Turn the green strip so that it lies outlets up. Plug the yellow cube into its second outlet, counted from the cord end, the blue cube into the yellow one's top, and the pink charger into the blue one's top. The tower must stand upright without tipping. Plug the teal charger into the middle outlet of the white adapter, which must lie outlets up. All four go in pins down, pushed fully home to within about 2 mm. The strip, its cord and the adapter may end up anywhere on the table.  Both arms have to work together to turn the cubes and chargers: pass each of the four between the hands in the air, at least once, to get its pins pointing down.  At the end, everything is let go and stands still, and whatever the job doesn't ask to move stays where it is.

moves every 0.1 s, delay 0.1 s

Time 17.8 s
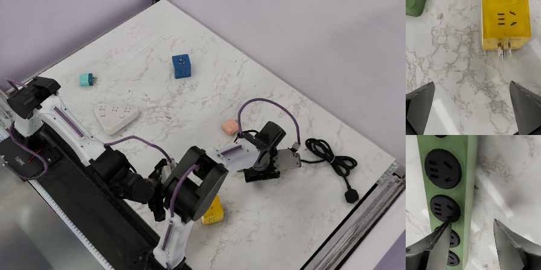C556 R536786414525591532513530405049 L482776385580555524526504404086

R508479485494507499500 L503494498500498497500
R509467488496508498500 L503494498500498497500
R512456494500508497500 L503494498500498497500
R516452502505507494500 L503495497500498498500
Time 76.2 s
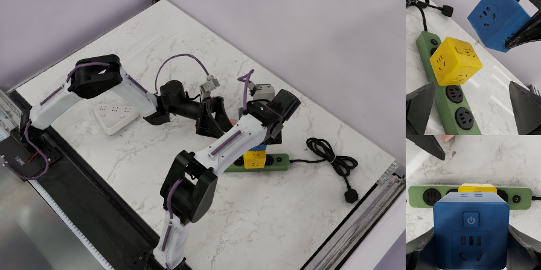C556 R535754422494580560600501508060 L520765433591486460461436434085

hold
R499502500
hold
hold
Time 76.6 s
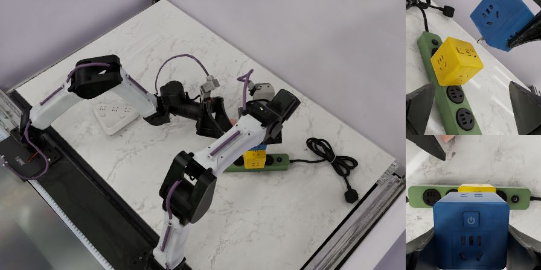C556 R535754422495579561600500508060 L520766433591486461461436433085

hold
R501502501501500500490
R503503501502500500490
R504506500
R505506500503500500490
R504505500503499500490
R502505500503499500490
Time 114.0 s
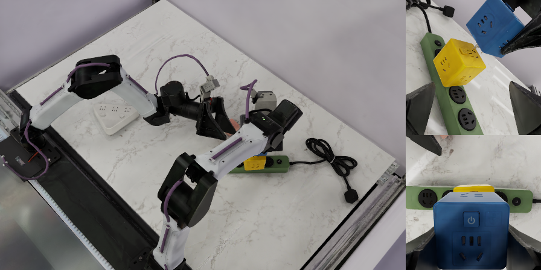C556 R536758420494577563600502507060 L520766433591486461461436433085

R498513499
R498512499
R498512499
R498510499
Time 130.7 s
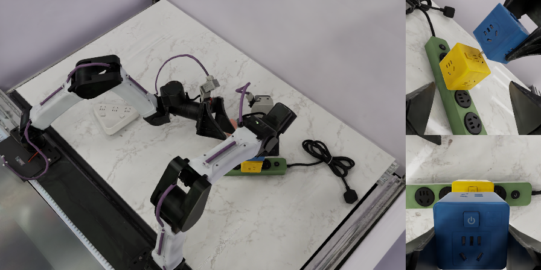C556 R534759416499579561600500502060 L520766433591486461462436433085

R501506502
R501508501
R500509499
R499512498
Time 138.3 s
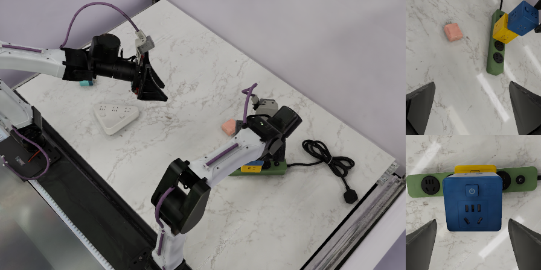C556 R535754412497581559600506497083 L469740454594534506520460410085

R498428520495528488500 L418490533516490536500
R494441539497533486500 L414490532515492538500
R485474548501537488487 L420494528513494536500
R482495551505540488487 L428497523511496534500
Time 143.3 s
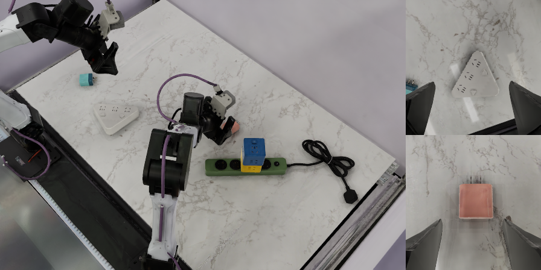C556 R516784454566550556565500424070 L433729470564571530543500410085

R512517506
R508517503
R507516501
R506516500
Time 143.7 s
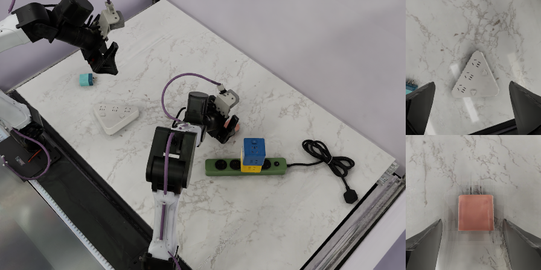C556 R518785456566549557565501424070 L433729470564571530543500410085

R506516499
R506516499
R506516499
R505515498
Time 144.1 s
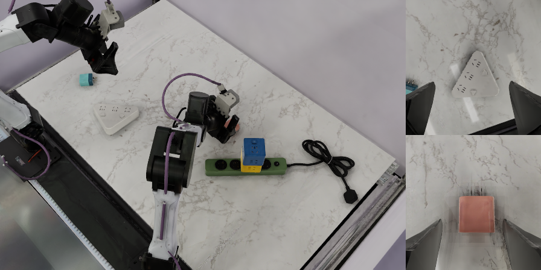C556 R519786456565549557565501424070 L433729470564571530543500410085

R503508499
R501501500
R499497501
R499498501
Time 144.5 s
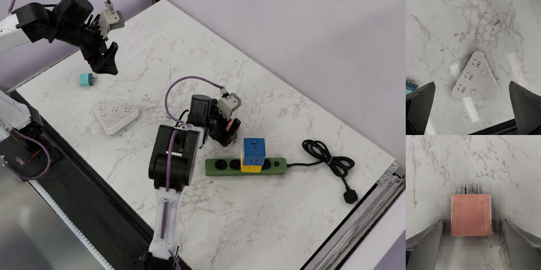C556 R520789456565551556565500424070 L433729470564571530543500410085

hold
hold
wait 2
R500499500500500500460 L508497500502505496500
R500499500500500500460 L516493500505511492500
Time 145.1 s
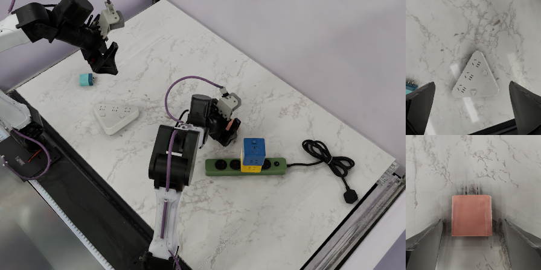C556 R520789456565551556565500424064 L433729470564571530543500410085

R500499500500500500460 L523493499509518488500
R500499500500500500460 L528498496512524486500
R500499500500500500460 L534503493516531484500
R500499499500500500460 L540502492520536481500
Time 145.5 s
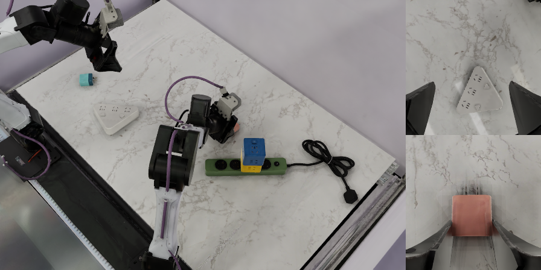C556 R520789456565551556565500424042 L438726470575560527531504405085

R500498498499500500490 L544498492524538477464
R500497497498500501490 L546494491527539475464
R499491495496500501490 L545491490531538473474
R498484493495499501490 L544488489533537471500
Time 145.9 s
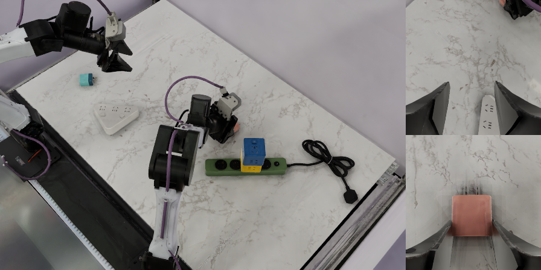C556 R520789456565551556565500424042 L448728470590542511502521402050

R496467493495497501490 L543489489535536471500
R496450493495495501490 L542492489536534471500
R495430495495490501490 L540493488537532471500
R494420494494486500490 L536493486538531470500
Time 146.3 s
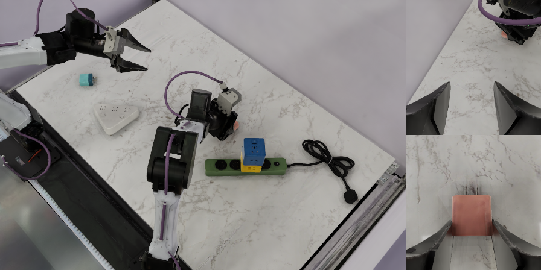C556 R519782455563555555567497426042 L461727469598518491483551416049

R493420488491480500490 L533492486540529470500
R491425482487476501490 L530492485541528469500
R489430478484471501490 L527495485541526468500
R486432477483468500490 L525497484541525468500
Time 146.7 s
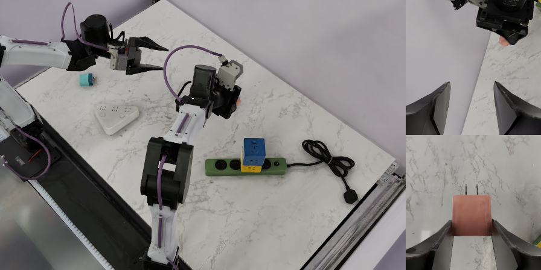C556 R519754456554554564578495438042 L473725467595499468482581444049

R482436474484462499490 L524497484542524467500
R478439473485458498490 L523492485543523466500
R475447472489453496490 L524492486541520468500
R474452474493450494490 L525499487537517471500
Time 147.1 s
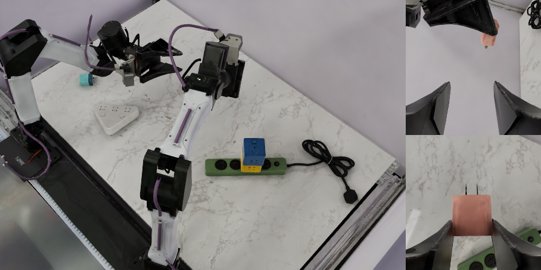C556 R518730453534558574593487467042 L482726466584489446500598480049

R473466476498448492490 L527505485528513479500
R474473480503448490490 L530511484520509486500
R476489480506453490490 L528511476511507494500
R477498481508458491490 L526509472506506498500
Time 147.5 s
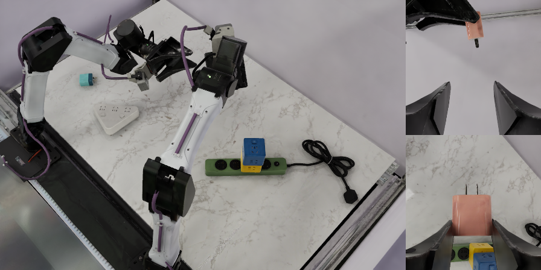C556 R515719447506558582597478508042 L491724464574487434524597508049

R480509482506468495490 L520511476501504502500
R484513487505477498490 L517515483499503505500
R488508494505485499490 L513519492497501507500
R490505497504490500490 L511520497496499508500
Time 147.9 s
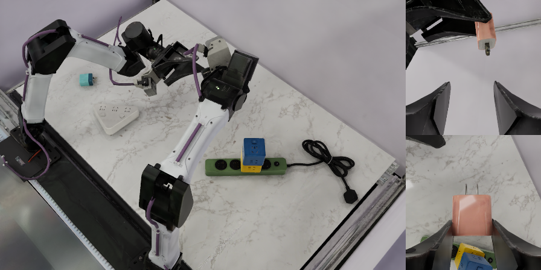C556 R513722441487556582590473533042 L495720457569487429531594513049

R491498499504493500490 L509521499496499508500
R492495499504495501490 L509520499496499508500
R493495498503496501490 L508520498496499507500
R493497498502496502490 L508519498496499507500
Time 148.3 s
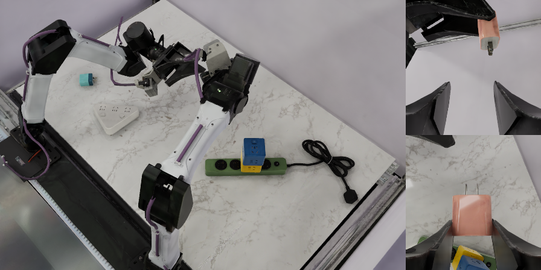C556 R512723441484555582588471537042 L496721457570488429530594514049

R493498497502497502490 L507518499496500507500
R494498497502497502490 L505515500497500505500
R496498498 L502509501498500503500
R498498500 L500503500
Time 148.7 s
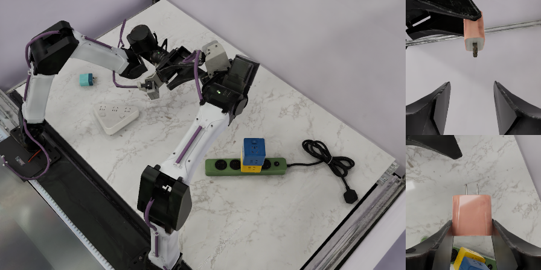C556 R510722440481553583588472539042 L498725456571489430526596511049

hold
L498499499
R501502501 L498500499
R501502500 L498500499
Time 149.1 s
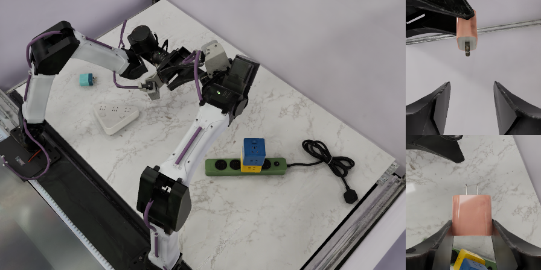C556 R510721441480552583588472539042 L498726457571489430525596511049

R501502500 L498500499
R501502500 L498499499
R501502500 L498498499
R501502500 L499498499
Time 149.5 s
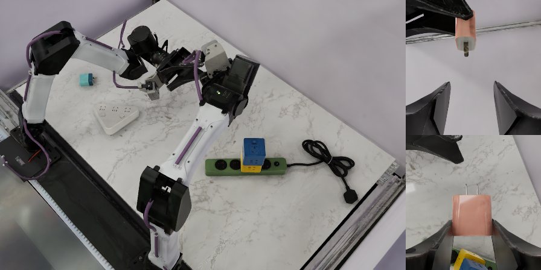C556 R510721441480552583588472539042 L498726456571489430524597510049

R501502500 L499498499
R501502500 L499498499
R501502500
R500502500
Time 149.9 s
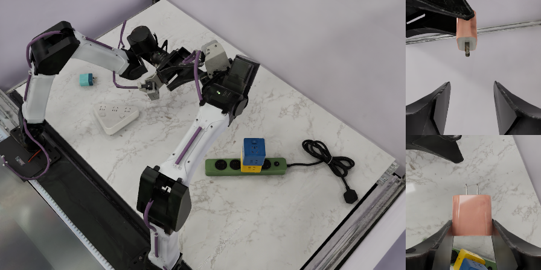C556 R510721440480552583588472539042 L498726456571489430525596510049

R500502500
R500502500 L502497498
R500502500 L505496496500499499500
R500502500 L510494491499499498500
R500502500 L515493488499498497500
R500502500 L520492485499498497500
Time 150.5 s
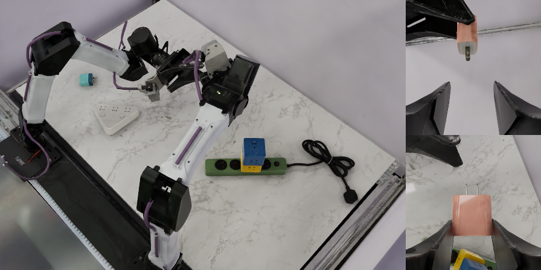C556 R510721440480552583588472539042 L498726454570489430525596510049

L525492485499498497500
L527494486499497498500
L527496487499497500500
L524497489500497500500
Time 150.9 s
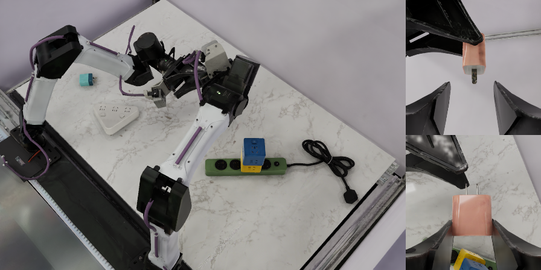C556 R510722440480552583588472539042 L503723447569486429528596508049

L522496491
L518497495
L515499497500498500500
L511501501
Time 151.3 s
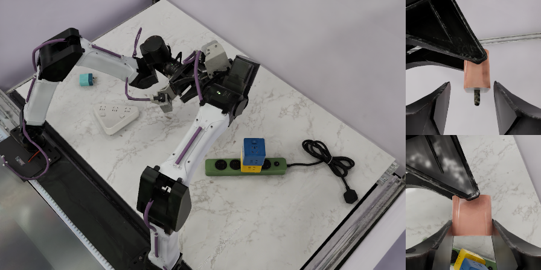C556 R510722440480552583588472539042 L508722442569486429528596508049

L509501503
L508501504
L507500504
L507500504
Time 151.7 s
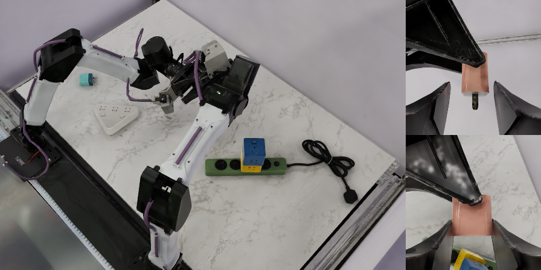C556 R510722440480552583588472539042 L509722442569486429528596508049

L507500504
L506500503
L504500502
L502500501
